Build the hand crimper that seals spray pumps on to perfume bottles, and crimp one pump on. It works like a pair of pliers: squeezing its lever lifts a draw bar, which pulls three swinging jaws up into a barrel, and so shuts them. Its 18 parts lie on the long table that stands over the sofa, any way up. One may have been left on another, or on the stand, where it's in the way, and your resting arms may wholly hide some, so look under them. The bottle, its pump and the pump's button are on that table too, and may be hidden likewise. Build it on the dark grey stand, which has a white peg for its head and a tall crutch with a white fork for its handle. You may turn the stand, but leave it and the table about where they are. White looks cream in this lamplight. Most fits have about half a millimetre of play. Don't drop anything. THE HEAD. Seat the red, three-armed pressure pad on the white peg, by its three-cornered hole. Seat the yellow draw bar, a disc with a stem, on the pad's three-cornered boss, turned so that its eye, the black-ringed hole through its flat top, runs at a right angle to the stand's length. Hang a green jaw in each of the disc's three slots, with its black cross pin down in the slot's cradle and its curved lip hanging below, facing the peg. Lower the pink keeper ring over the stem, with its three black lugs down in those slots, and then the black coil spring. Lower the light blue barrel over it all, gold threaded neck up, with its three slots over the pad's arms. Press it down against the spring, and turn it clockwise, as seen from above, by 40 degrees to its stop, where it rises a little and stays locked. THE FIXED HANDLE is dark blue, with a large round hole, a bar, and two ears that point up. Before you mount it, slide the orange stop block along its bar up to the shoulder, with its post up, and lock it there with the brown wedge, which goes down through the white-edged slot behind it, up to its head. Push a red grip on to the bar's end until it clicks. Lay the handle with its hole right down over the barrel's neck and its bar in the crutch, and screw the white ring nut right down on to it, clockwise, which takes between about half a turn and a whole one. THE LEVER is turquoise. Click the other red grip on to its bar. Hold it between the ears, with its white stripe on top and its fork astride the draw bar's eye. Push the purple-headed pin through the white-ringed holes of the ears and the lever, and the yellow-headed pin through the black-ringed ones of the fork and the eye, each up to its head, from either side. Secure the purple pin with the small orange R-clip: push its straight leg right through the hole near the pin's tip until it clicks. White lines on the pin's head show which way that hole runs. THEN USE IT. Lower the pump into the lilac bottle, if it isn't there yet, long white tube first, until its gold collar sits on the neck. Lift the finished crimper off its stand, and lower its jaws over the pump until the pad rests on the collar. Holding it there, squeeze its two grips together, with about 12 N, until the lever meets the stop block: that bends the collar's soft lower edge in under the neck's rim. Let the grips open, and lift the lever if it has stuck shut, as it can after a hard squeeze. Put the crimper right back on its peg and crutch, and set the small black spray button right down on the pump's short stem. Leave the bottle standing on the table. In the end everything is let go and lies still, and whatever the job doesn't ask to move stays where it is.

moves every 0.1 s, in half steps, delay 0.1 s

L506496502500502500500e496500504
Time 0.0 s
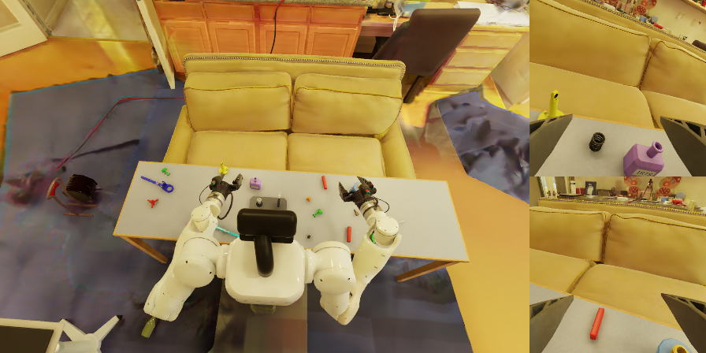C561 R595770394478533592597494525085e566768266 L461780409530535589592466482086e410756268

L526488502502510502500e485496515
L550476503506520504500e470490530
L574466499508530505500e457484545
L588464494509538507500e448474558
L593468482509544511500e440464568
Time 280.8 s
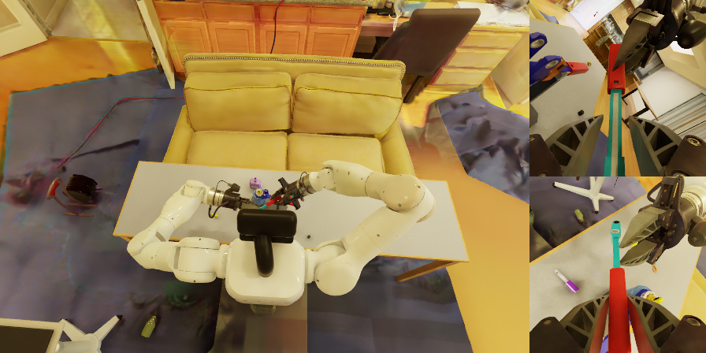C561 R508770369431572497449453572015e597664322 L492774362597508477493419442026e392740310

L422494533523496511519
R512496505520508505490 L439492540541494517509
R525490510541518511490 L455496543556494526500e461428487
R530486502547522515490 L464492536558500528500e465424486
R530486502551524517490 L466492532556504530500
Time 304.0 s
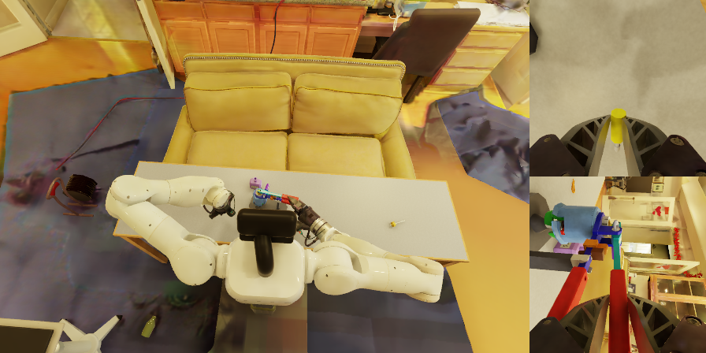C561 R526775377437511577488401505015e618715280 L451805371501599512430510429012e394682333

L574452497506558470490
L572452497510556467490e467522452
L572450499514554467490e469528458
L574450497516554469490
L574450501518554469490
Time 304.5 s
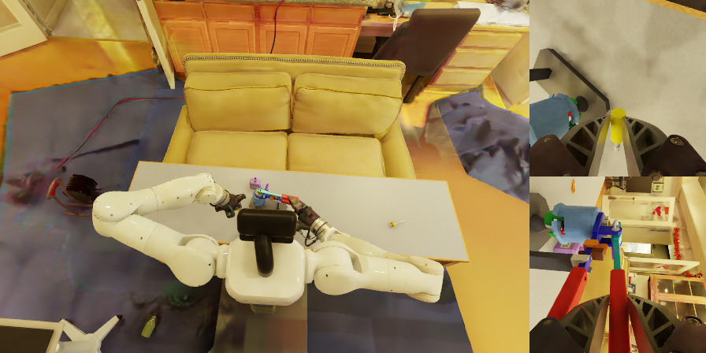C561 R526775377437511577488401505015e618715280 L470793370536593510410538477012e386685322

L572450501522550466490
L570452499524548466490e492526495
L557468510516534477490
L540480527509520485490
L519492521504510494490
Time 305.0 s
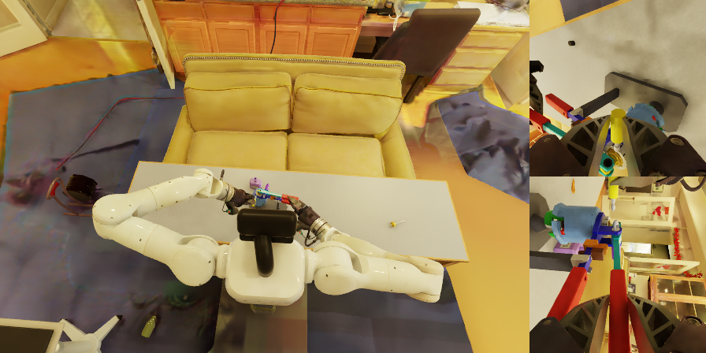C561 R527775377437511577488401505015e618715280 L489781373563577505424561523012e386688321

L503500508
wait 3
L502500500
L502498502500498500490
L502498506
L505498508
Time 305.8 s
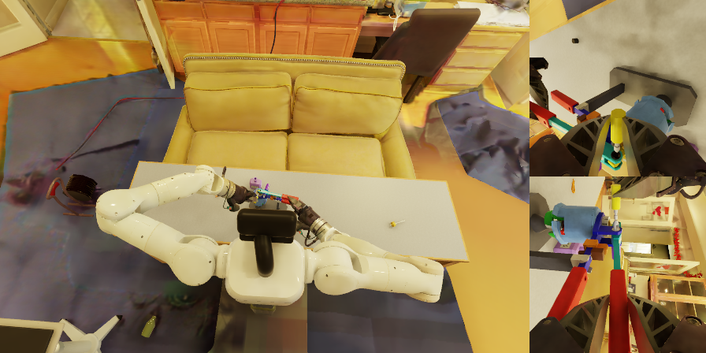C561 R527775377437511577488401505015e618715280 L489781374564577505424561523012e387687324

L503498510
L503500508
L503502508
L503500508
L503500510
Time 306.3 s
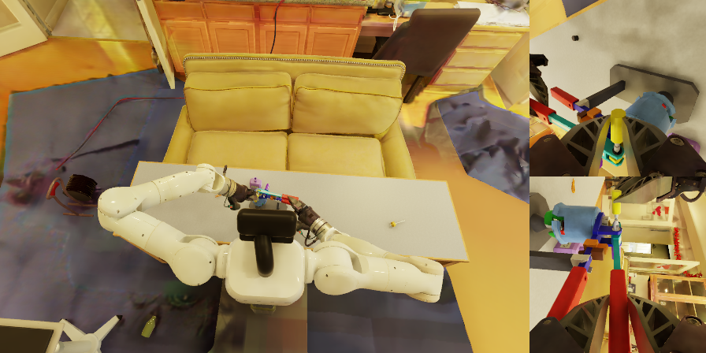C561 R527775377437511577488401505015e618715280 L490781376564577505424561523012e388686326

L500500500
L500500500
hold
hold
hold
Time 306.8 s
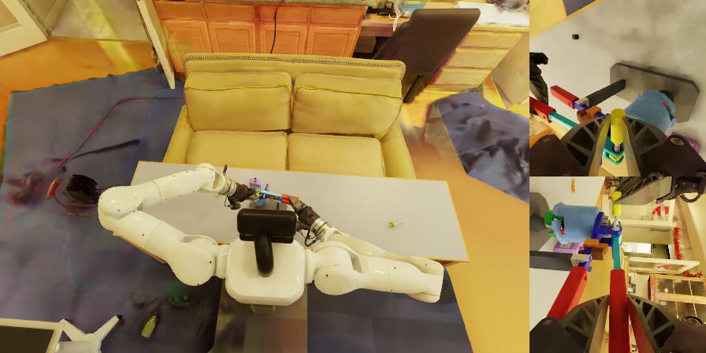C561 R527775377437511577488401505015e618715280 L490781376564577505424561523012e389686326

L500500502
L502500504
R500500500500500500514
R500500500500500500513
R500500500500500500510
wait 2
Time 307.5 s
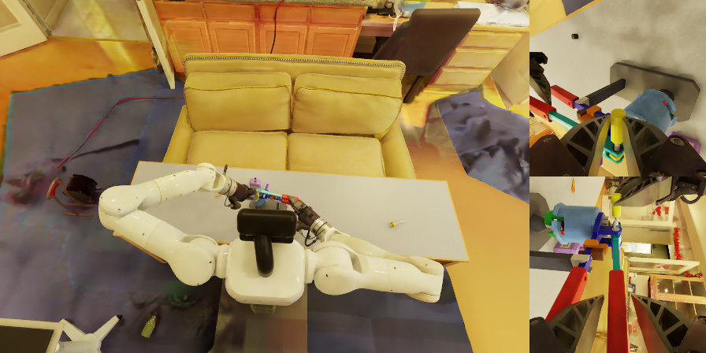C561 R527775377437511577488401505026e619711281 L490781377564577505424561523012e389686327

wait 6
R520498477
R539494453
R540486445
R537472449
R512438475496496494500
R490412501491494489500
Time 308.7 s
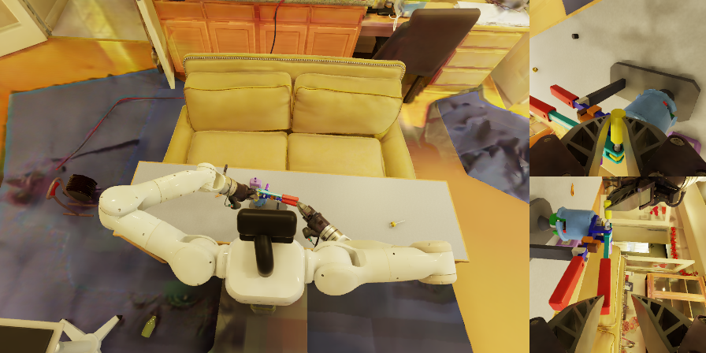C561 R535768367437512577487401505026e618693290 L490781377564577505424561523012e389686327

R458436533482482475500
R439482552470470464500
R432488565471464460500
R430488567473462462500
R434502569476458466500
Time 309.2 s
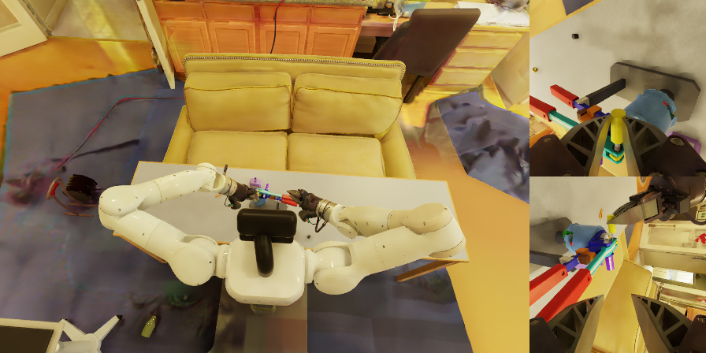C561 R523761379431551551455414524026e603661305 L490781377564577505424561523012e389686327

R436518568476458468500
R450542559480468475500
R457556545487476485500
R468556526491488493500
R467542520
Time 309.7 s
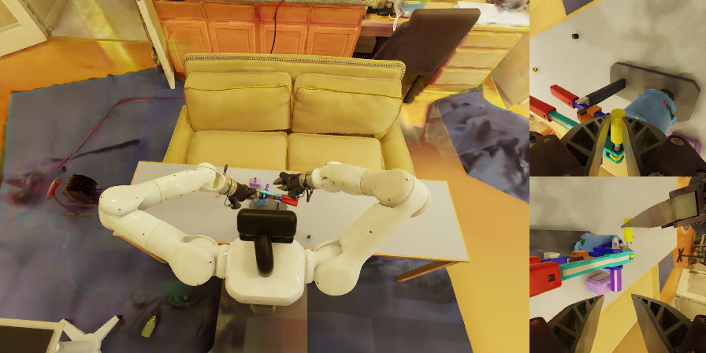C561 R511770390432570523434428523026e589659325 L490781377564577505424561523012e389686327

R481524509
R492506503
R500498504
R500500504
R500500504
hold
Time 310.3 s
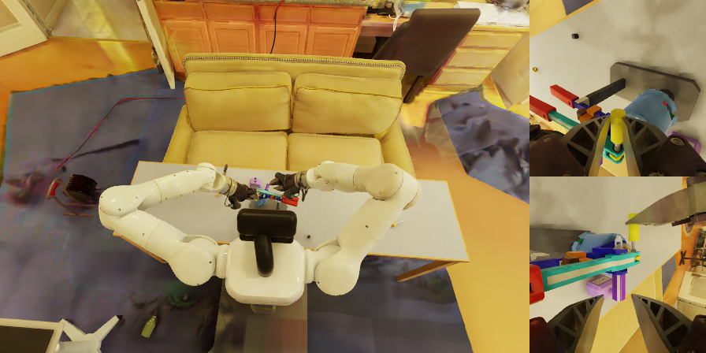C561 R508775391432570522433429522026e587662331 L490781377564577505424561523012e389686327

hold
hold
R490510505
R482516507
R482518505
R490510503
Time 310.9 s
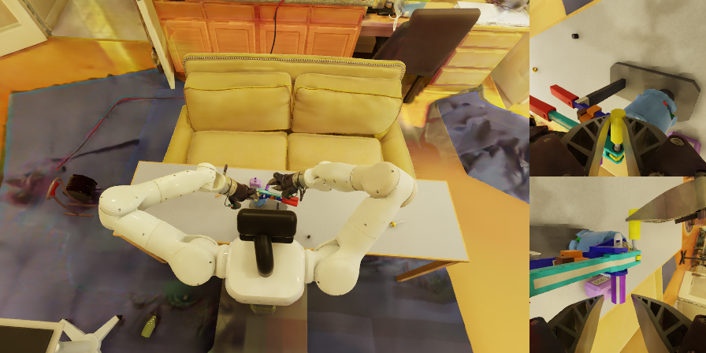C561 R505777393432570522433429522026e585663333 L490781377564577505424561523012e389686327

R492508503
R490508503
R490510503
R494506502
R494506502
